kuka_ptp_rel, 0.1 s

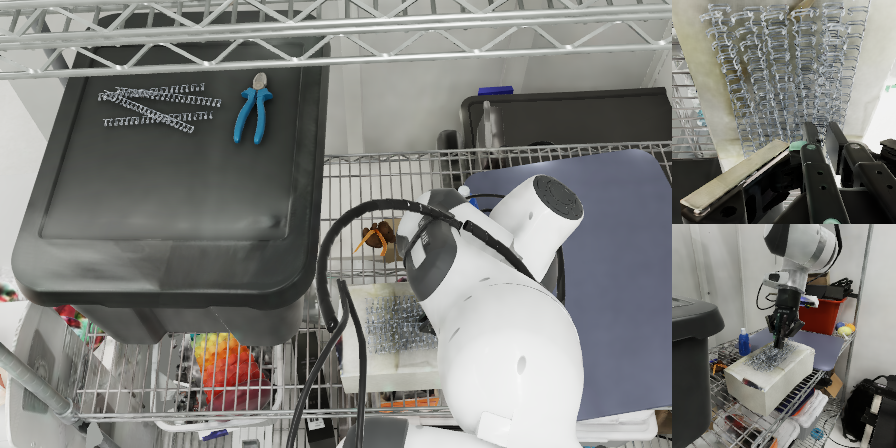R joints -19 34 6 -104 24 127 -122, 610 -71 146, -5 38 -92, -100 -5 3, 12. Camera 149 -4 1150, 54 7 -84, 4 -100 -6

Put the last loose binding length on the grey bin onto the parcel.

PTP_REL {A1 -0.31, A2 0.07, A3 0.30, A4 0.04, A5 -0.11, A6 0.01, A7 -0.02}
GRIP(0.4)
